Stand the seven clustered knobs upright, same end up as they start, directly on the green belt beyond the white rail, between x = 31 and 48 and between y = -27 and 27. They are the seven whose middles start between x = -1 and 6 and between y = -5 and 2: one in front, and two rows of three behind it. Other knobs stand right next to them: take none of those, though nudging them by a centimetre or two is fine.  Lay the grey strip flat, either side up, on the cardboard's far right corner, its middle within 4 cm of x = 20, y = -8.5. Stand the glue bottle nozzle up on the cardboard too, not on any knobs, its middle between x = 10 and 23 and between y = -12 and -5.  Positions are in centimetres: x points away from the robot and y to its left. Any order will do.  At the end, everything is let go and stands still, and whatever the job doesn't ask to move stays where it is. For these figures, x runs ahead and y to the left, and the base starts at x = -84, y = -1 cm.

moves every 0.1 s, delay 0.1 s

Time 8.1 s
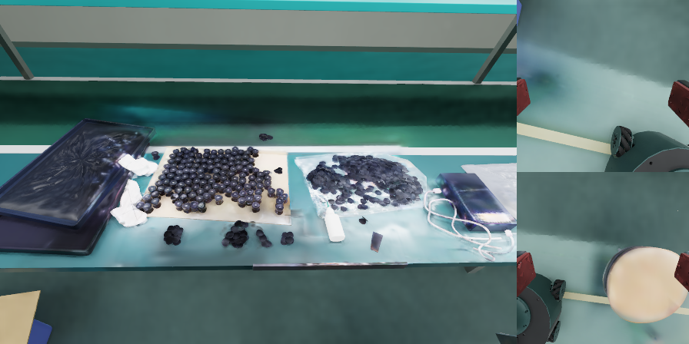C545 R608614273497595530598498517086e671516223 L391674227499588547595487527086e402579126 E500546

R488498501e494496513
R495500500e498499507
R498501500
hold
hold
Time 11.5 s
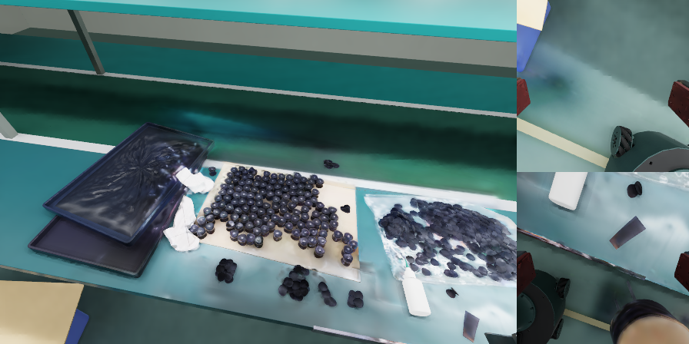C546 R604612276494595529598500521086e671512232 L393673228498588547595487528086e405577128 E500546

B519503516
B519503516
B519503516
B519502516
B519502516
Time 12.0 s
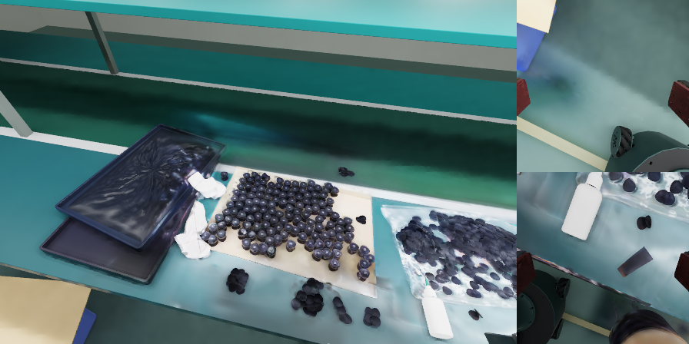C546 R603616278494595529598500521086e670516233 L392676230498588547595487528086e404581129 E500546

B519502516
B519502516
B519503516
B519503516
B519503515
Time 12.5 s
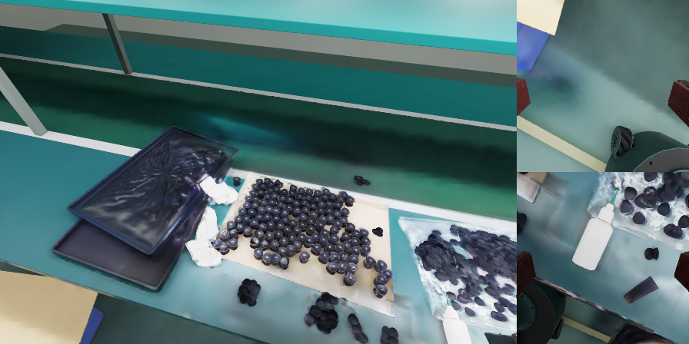C546 R604613273494595529598500521086e671513229 L393674225498588547595487528086e405578125 E500546

B519502516
B519502516
B518502516
B518502516
B519502516
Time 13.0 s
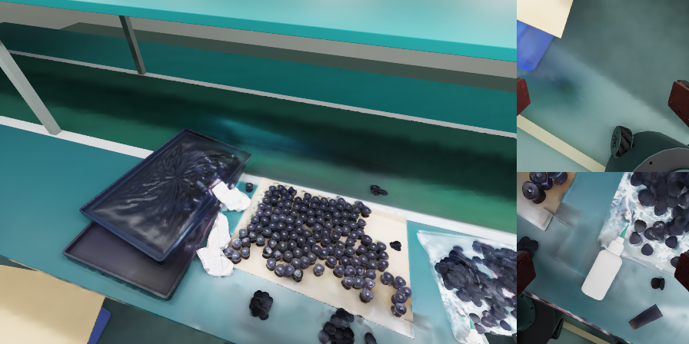C546 R605610274494595529598500521086e672511230 L394671227499588547595487527086e406575126 E500546

B519502516
B519502516
B519503516
B519503515
B519502515
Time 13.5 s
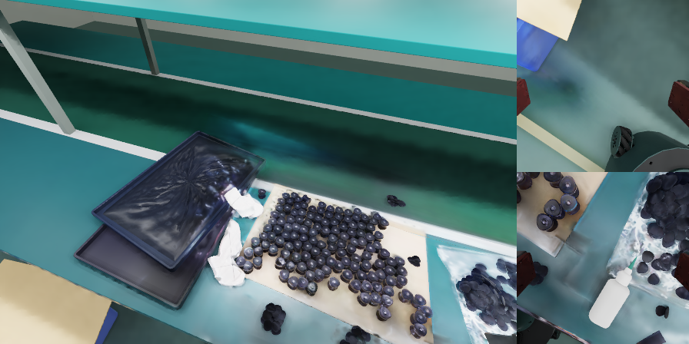C545 R605614275494595529598500520086e672514230 L394674228499588547595487527086e405579127 E500546

B519502516
B519502516
B519502516
B519502516
B514502511
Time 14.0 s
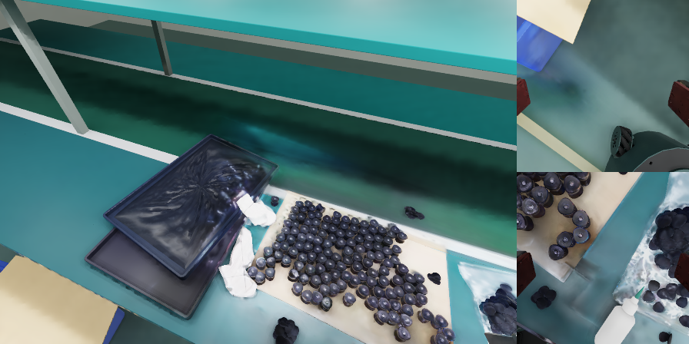C546 R604614274494595529598500520086e671514229 L393675228499588547595487527086e404579127 E500546

B509501507
hold
hold
hold
hold
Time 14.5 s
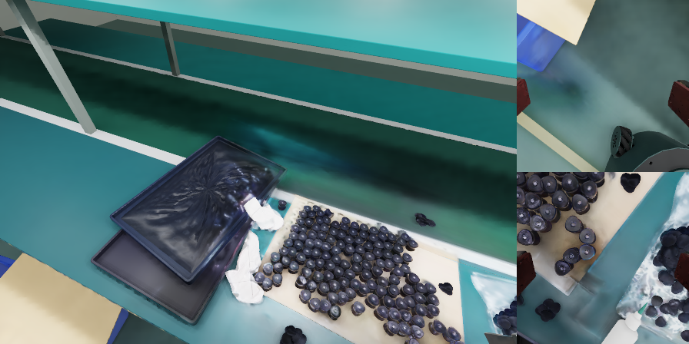C546 R606612273494595529598500521086e673513228 L395673226499588547595487527086e407578125 E497547

hold
E328550
E328550
E376517
E446501
E489500
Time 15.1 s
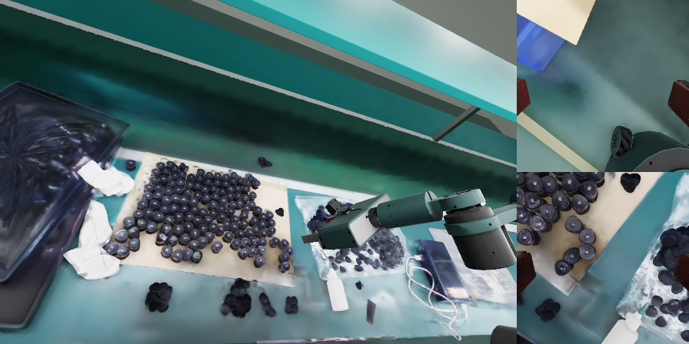C547 R579613312482595524580500560086e659513300 L408674180479588542575487565086e461578094 E468556

hold
hold
R494502495
R488505491
R476512481500506499460
R465516472500512499460
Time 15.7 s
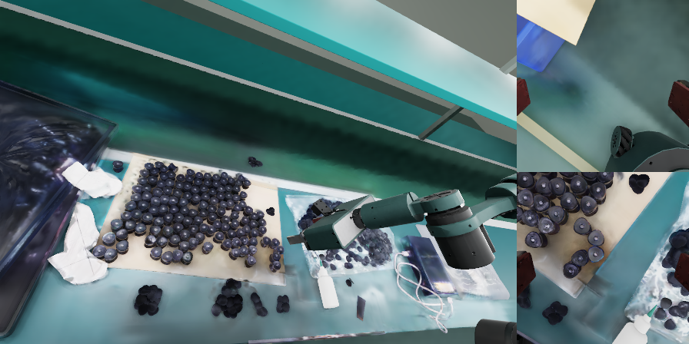C546 R574614313481595524578500562086e653513308 L410674177478588541573487567086e465578093 E466556

R460521468500513500461
R459525469500516500478
R468530480500510499491
R478533490500503499500
R490524498
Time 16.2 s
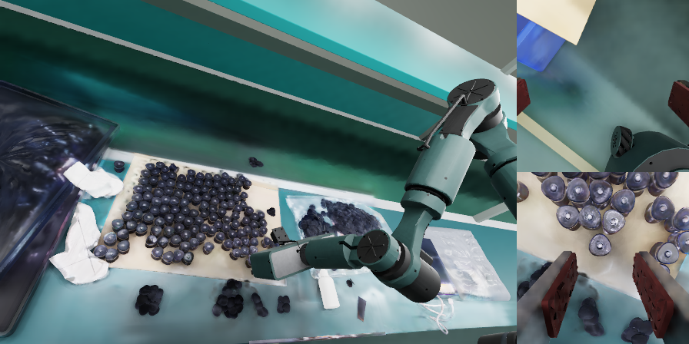C546 R554626299488595528592500539033e603524331 L410674177477588541573487567086e465578093 E466556

R497514501
R499507502
hold
hold
hold
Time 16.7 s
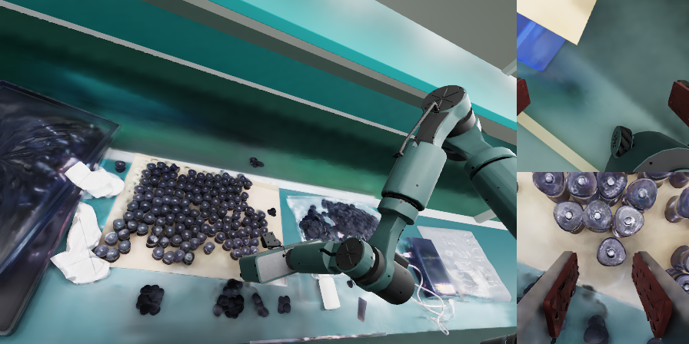C546 R552633300489595528593500537032e597530332 L410674177477588541573487567086e465578093 E466556

R502504500
R502509499500501500500
R502514500
R503518501
R501515504
R498510505
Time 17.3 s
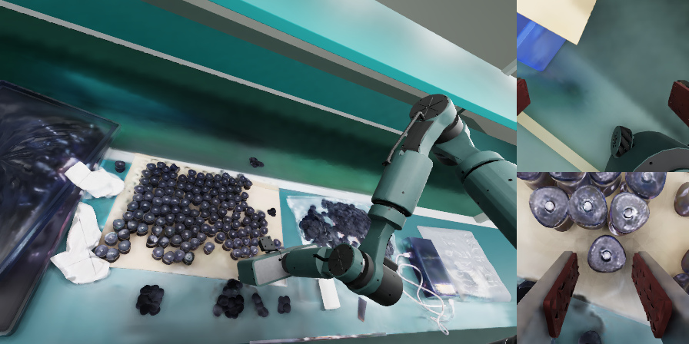C546 R553640300489595529593500536032e597535333 L410674177477588541573487567086e465578093 E466556

R498505505
R499501504
R500500502500500500477
R500500501500500500477
R500500500500500500490
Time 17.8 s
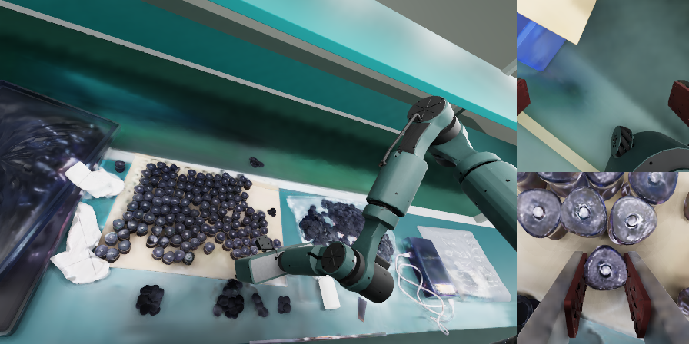C546 R552642301489595528593500537020e597535333 L410674177477588541573487567086e465578093 E466556

R500500500500500500490
R500500501500500500490
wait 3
R501499498
R501498497
R501486498
R501474499
R492473522500501501490
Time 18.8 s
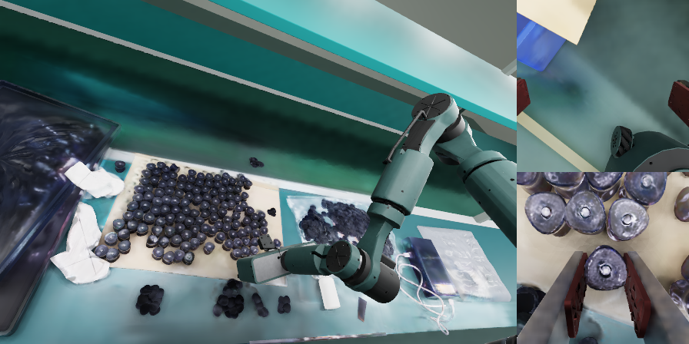C546 R553638301489595528593499537020e598533332 L410674177477588541573487567086e465578093 E466556

R484477544500502501490
R481488556500506500490
R479497560500508500490
R478500561500509501490
R478501560500509501490
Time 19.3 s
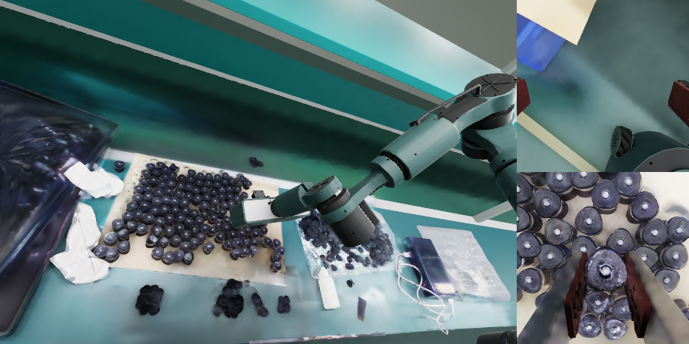C546 R545631323492595529595499531020e605520330 L410674177477588541573487567086e465578093 E466556

R479501559500508500490
R479501559500508500490
R478501559500505501490
R477502559
R479502560
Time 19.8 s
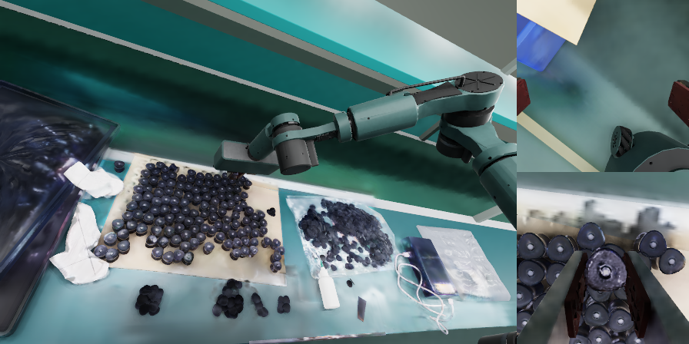C546 R534631357495595529598500518019e599522331 L410674177477588541573487567086e465578093 E466556

R478502558
R483515544
R488528530e469524498
R494526513e475513496
R498518503
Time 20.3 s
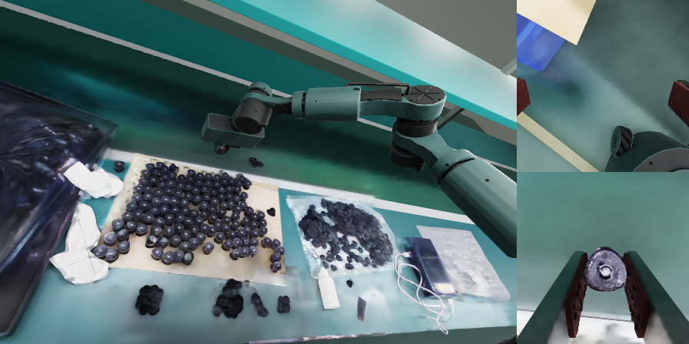C546 R524639384494596529598501517019e585535332 L410674177477588541573487567086e465578093 E466556

R500510500500501500514
R500503500500501499506
hold
hold
hold
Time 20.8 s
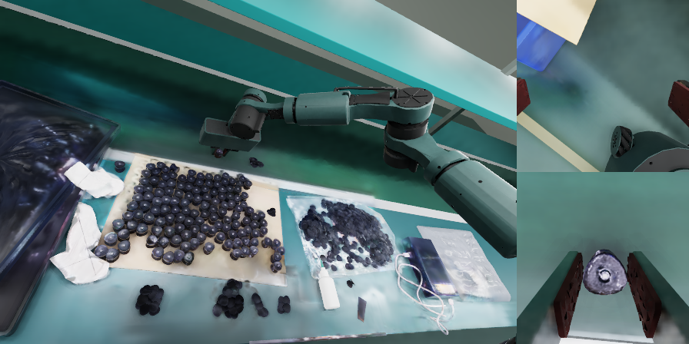C546 R524643384495596529599500517026e582536331 L410674177477588541573487567086e465578093 E466556

hold
R500492497
R501483494
R509478477500498501500
R516476461500495501500
R521486453501490500500
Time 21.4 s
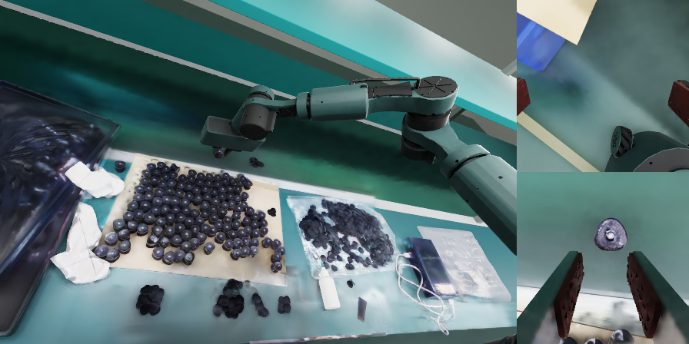C546 R524637379494596529598501518026e586530331 L410674177477588541573487567086e465578093 E466556

R523495449501487500500
R525498445500484499500
R525497447500483500500
R524497446500484500500
R524498447500484500500
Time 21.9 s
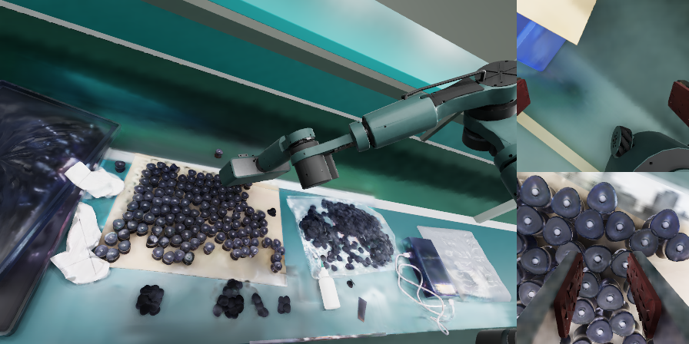C546 R536633350487595527591501542026e601516329 L410674177477588541573487567086e465578093 E466556

R524499446500485500500
R525498447501488500500
R524498445500493500500
R524498446
R520502453
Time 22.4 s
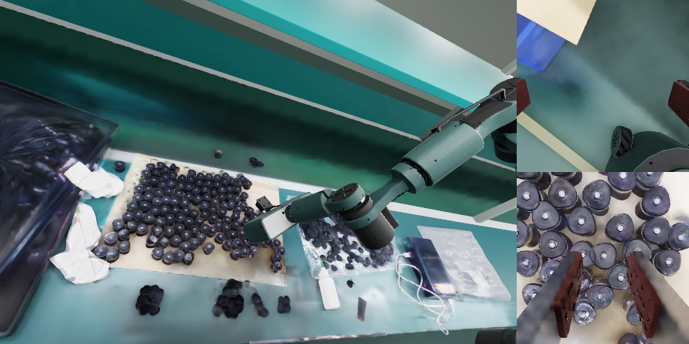C546 R551632318481595524579500562026e614517328 L410674177477588541573487567086e465578093 E466556

R516506460
R509510478
R502513493
R500508500
hold
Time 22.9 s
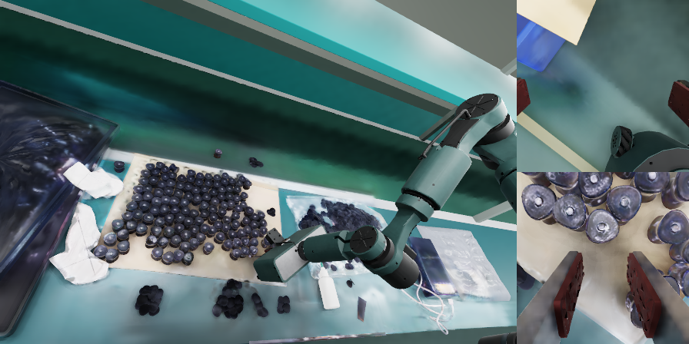C546 R557636304482595523579500562026e613526330 L410674177477588541573487567086e465578093 E466556

hold
hold
R498506502500492500500
R496512505500484500500
R494513507500490500500
R492512509
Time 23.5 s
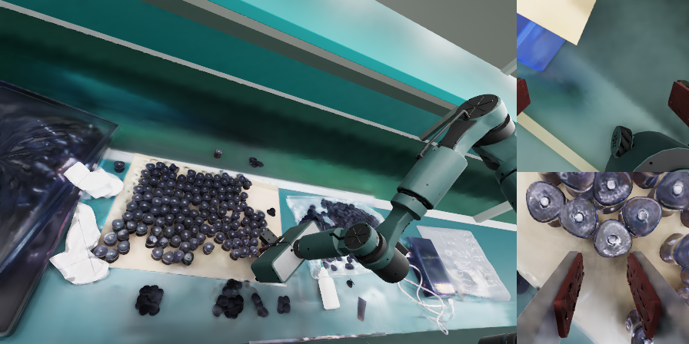C546 R555639305478595521570500572026e613526330 L410674177477588541573487567086e465578093 E466556

R493507507
R495501504
R498500502500499500483
R499500501500499500483
R500500500500500500490
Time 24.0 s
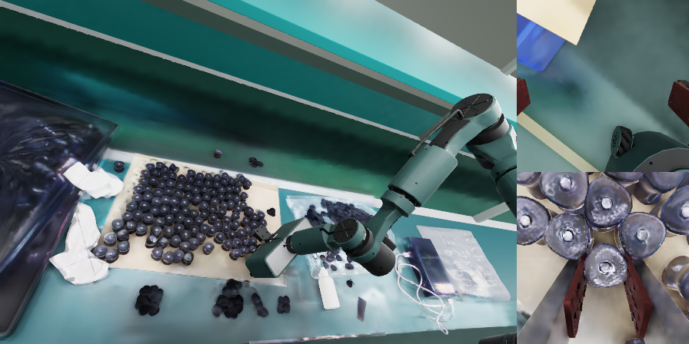C546 R553642308478595520568500573020e612527331 L410674177477588541573487567086e465578093 E466556

R500500500500500500490
R500500500500500500490
hold
R502499499
R504498497
R503487498
R502477499
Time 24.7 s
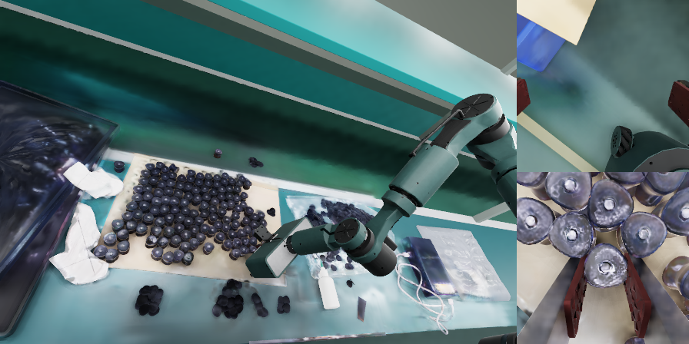C546 R552642308478595521568500573020e612527331 L410674177477588541573487567086e465578093 E466556

R496474519500503500490
R490474538500506500490
R486485551501515500490
R484497556501522500490
R484501557501525500490
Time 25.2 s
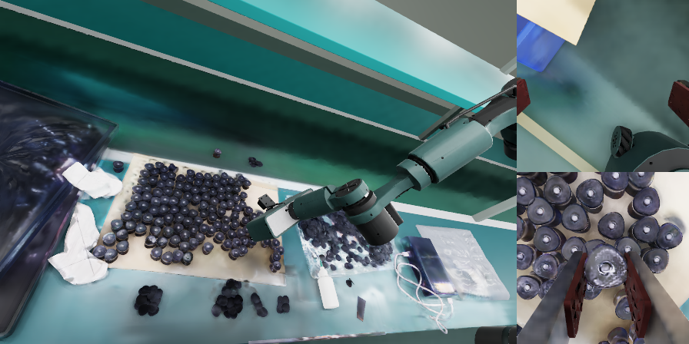C546 R550631324482595524579499561020e614514327 L410674177477588541573487567086e465578093 E466556

R484501557500527501490
R484501556500525501490
R484502557500523500490
R483502556499514500490
R482502555500506500490
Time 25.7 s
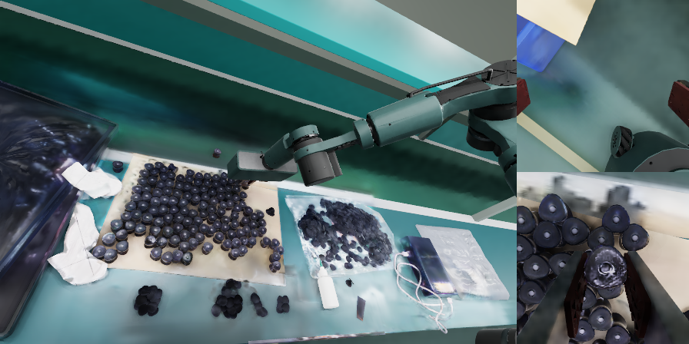C546 R542631356494595530598500521020e602516329 L410674177477588541573487567086e465578093 E466556

R483502556500503500490
R483503555
R488517539
R493530522
R497525509
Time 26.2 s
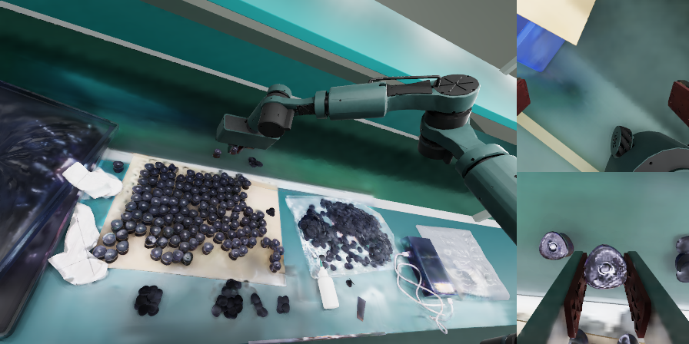C546 R534634382494595530599500517020e593527332 L410674177477588541573487567086e465578093 E466556

R499517501
R500509500500500500514
R500503499500500500506
hold
hold
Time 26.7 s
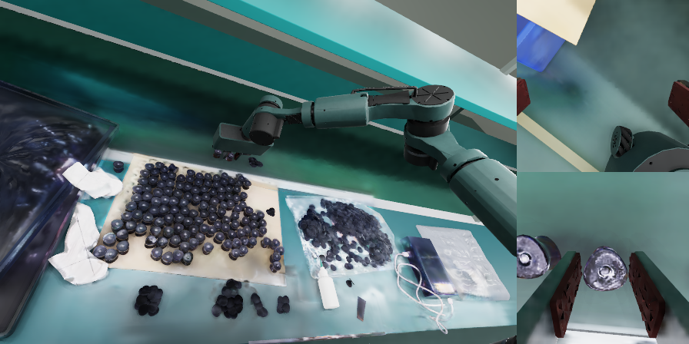C546 R534643384495596529599500517027e590533332 L410674177477588541573487567086e465578093 E466556

hold
hold
R501490496
R501480492
R502478471500506500500
R504479451500511500500
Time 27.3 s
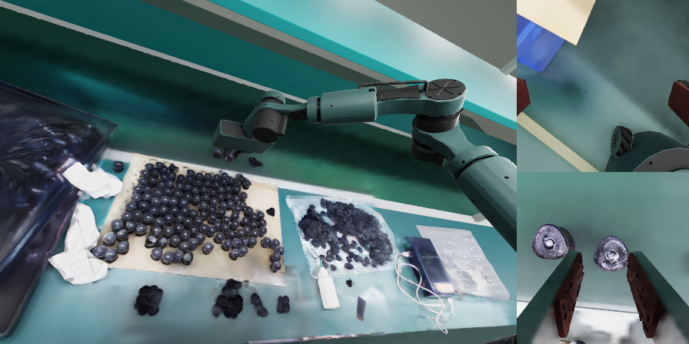C546 R533638382495596529598500518026e591530332 L410674177477588541573487567086e465578093 E466556

R505487441500517500500
R504495437501524500500
R502498434500527499500
R503497435500528499500
R503498434500526500500
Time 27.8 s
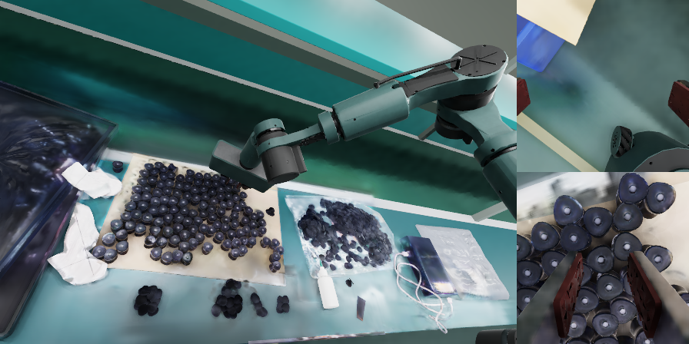C546 R535633350506596529597501476026e586516327 L410674177477588541573487567086e465578093 E466556

R503499434500524500500
R503498435500516499500
R503498435500507499500
R503501442e476502491
R503504448e477506491
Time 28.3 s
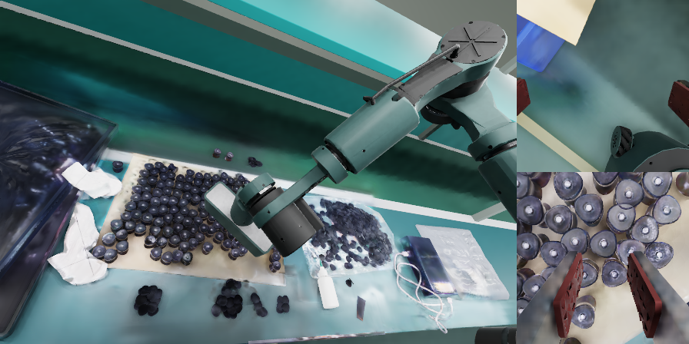C546 R537632311517595524580501440026e570512321 L410674177477588541573487567086e465578093 E466556

R503509470
R503513491
R502509499
R501502499
hold
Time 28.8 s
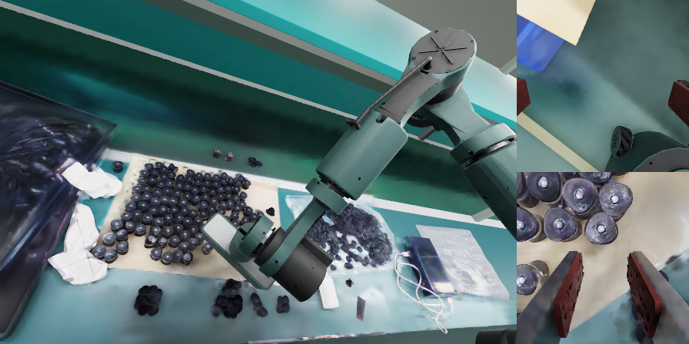C546 R539636300518595525581500441026e563516319 L410674177477588541573487567086e465578093 E466556

hold
R499505501
R498510501
R501513504
R504515507
R506509509
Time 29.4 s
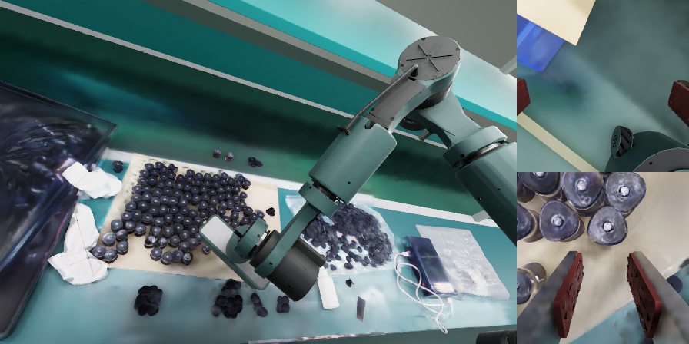C546 R538639301518595525581500441026e562518319 L410674177477588541573487567086e465578093 E466556

R507502509
R505500507
R503499504
R502500502499500500483
R501500501499500500483
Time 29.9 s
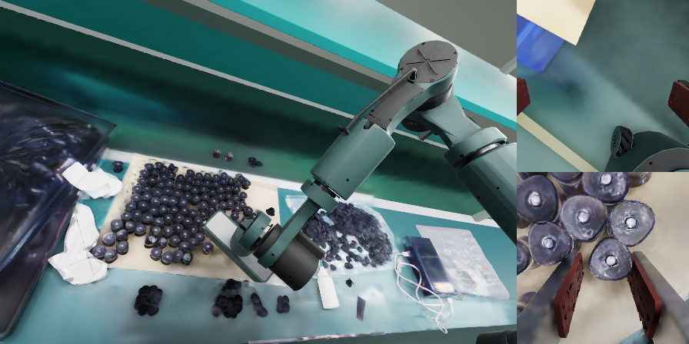C546 R540642305518595525581500441023e565520321 L410674177477588541573487567086e465578093 E466556

R500500500500500500491
R500500500500500500491
R500500500500500500490
hold
R499499498
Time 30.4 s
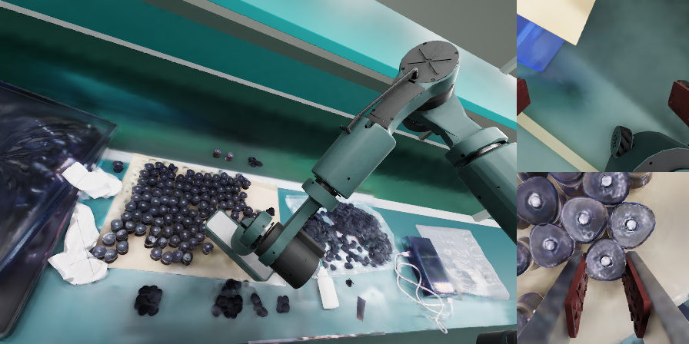C546 R540642305517595524581500441019e565519321 L410674177477588541573487567086e465578093 E466556

R497498496
R497487497
R499476498
R500474520500497500490
R500475541500494500490
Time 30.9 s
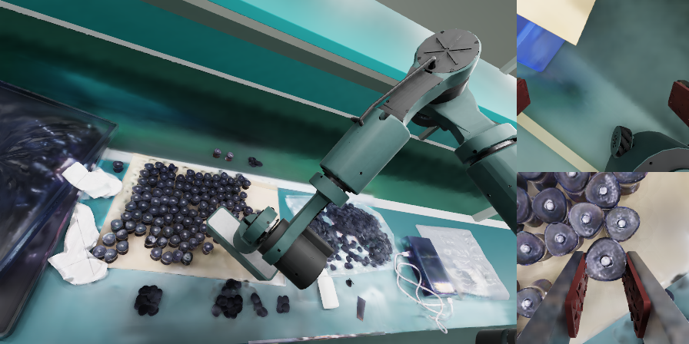C546 R540635305518595524582499443019e568515321 L410674177477588541573487567086e465578093 E466556

R500486553501484501490
R501498559501475501490
R502501561500471500490
R502501561500468500490
R502501561500470501490
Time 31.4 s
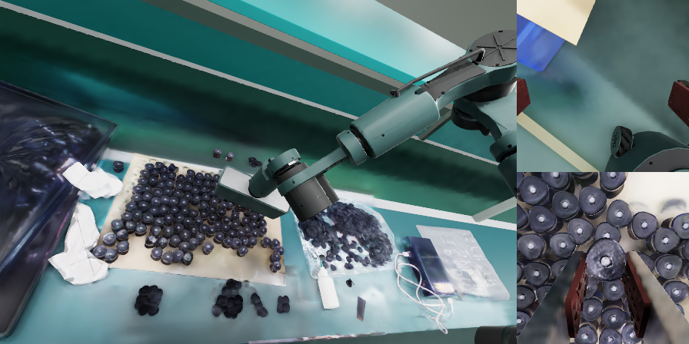C546 R540630335505596529599500484019e586511325 L410674177477588541573487567086e465578093 E466556

R502501560500474501490
R503502560500485501490
R503502560500495501490
R502502560
R502503559
